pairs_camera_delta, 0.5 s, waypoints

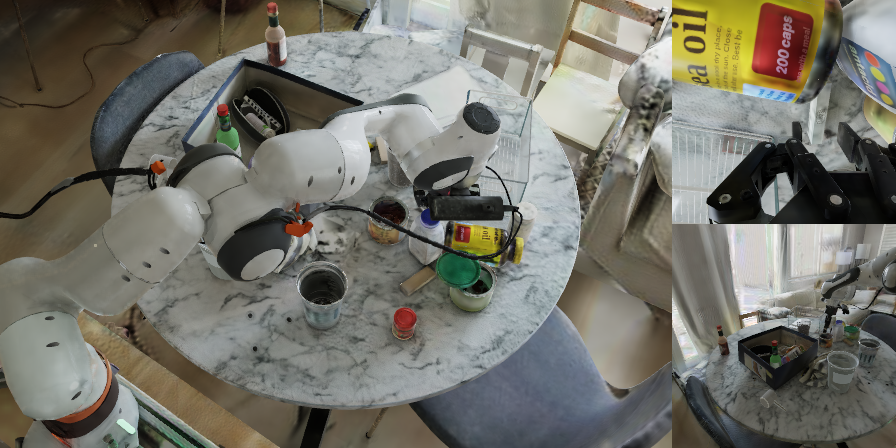R 215 -31 1510, -9 44 89, -100 -1 -9, 38. Camera 1266, 0 -58 -82

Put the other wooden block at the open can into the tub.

position x=-4 y=-10 z=+3 rotation rx=+0.7 ry=-1.1 rz=-0.5 grip=-1
